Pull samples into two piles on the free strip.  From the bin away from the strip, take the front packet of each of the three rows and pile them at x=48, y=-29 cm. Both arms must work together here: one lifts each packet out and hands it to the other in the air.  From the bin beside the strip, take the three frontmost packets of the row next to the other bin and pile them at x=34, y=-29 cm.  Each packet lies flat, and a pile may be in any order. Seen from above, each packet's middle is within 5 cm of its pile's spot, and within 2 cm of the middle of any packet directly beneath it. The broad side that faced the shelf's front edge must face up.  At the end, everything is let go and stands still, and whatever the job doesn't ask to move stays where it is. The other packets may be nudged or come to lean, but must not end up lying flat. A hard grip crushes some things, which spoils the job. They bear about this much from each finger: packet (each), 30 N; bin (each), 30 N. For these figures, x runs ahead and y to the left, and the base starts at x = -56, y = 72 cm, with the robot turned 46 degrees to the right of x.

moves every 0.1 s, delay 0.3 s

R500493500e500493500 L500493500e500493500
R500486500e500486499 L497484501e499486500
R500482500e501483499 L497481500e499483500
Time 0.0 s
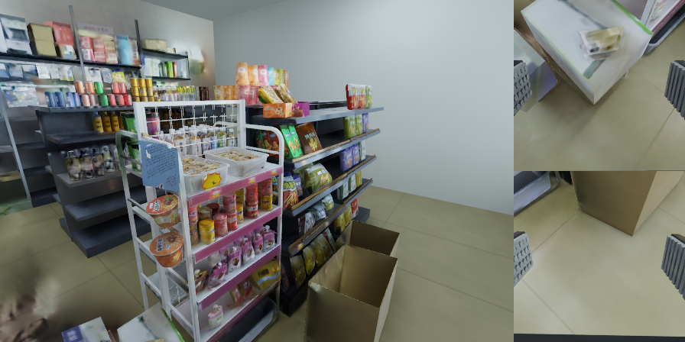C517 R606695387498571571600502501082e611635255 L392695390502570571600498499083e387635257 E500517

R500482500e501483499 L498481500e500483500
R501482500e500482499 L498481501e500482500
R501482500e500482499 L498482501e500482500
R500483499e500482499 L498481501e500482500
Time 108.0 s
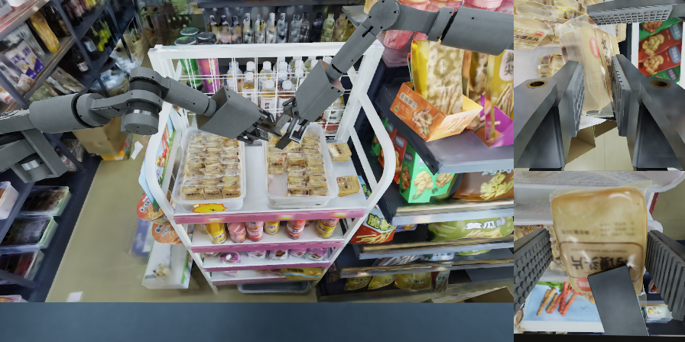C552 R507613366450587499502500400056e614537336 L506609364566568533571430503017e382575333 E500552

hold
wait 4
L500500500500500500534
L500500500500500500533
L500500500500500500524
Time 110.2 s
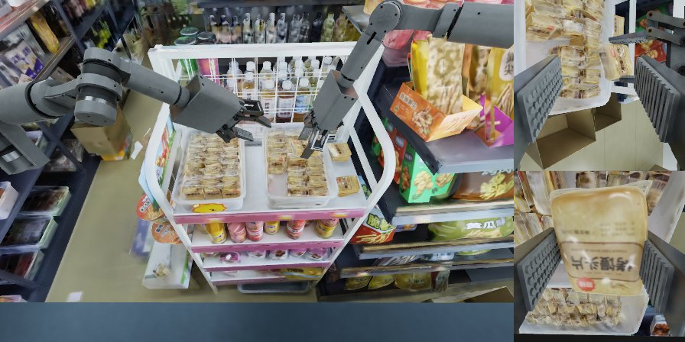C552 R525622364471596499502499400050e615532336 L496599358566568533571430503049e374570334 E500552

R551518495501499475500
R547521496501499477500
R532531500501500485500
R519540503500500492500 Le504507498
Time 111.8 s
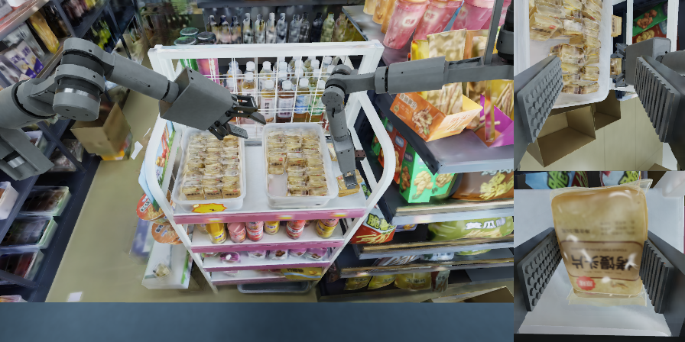C552 R567656362537593501501500400050e595543339 L493595356566567533571430502049e374574332 E500552

hold
R500500500500500500519
R500500500500500500519
R500500500500500500514
R500499500
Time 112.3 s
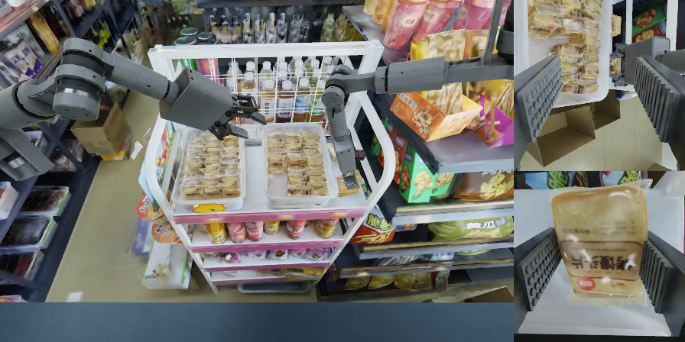C552 R567656362537593501501500400052e595543339 L493595356566567533571429502049e374574332 E500552

R500496500
R500493500
R500481500
R500471500
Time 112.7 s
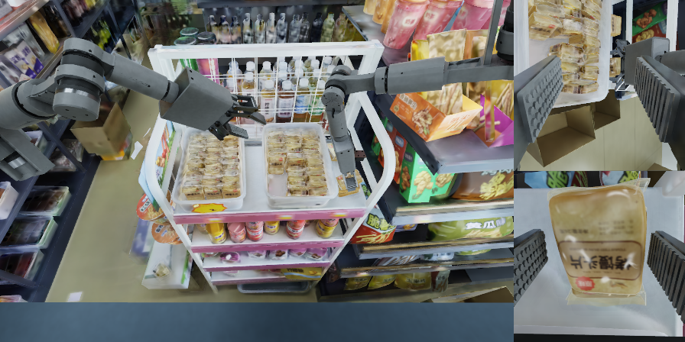C552 R567656362537593501501500400068e595543339 L493595356566567533571429502049e374574332 E500552

R500461502
R500454502
R500464502
R500476502
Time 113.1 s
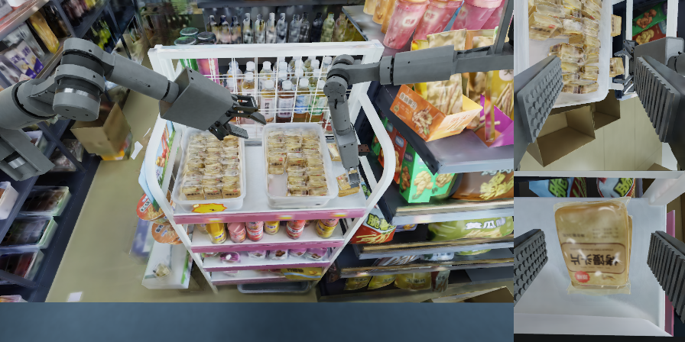C552 R566650361538593500502499400068e596539339 L493595356566567533571429502049e374574332 E500552

R500488501
R499496501
hold
hold
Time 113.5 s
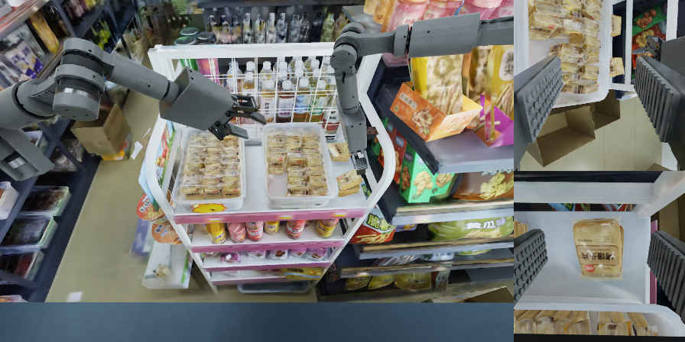C552 R566634361538593500501500400068e598529339 L493595356566567533571429502049e374574332 E500552

hold
hold
hold
hold
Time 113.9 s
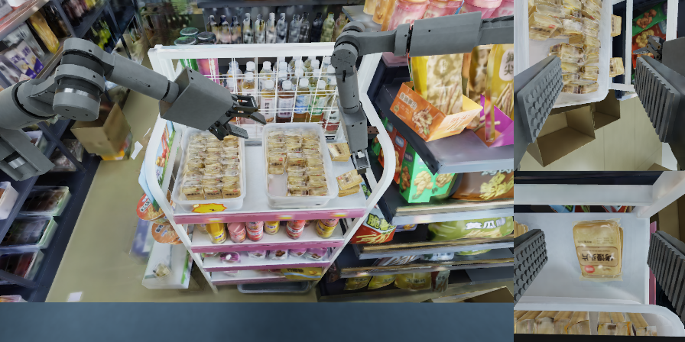C552 R567634361538593500501500400068e598529339 L493595356566567533571429502049e374574332 E500552

hold
hold
hold
hold
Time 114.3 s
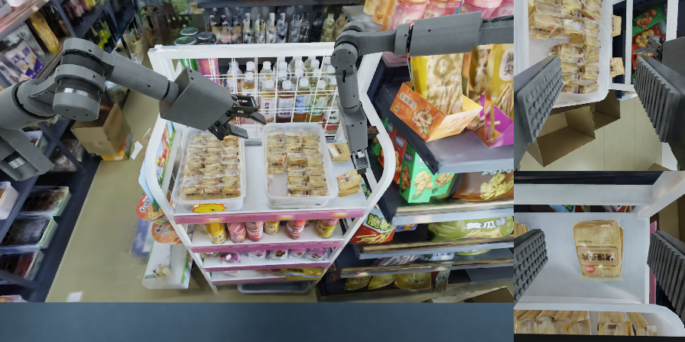C552 R566634361538593500501500400068e598529339 L493595356566567533571429502049e374574332 E500552

hold
hold
hold
hold
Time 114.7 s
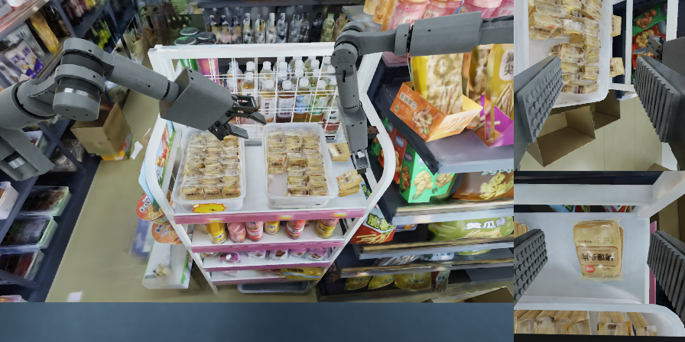C552 R566633361538593500501500400068e598529339 L493595356566567533571429502049e374574332 E500552

done
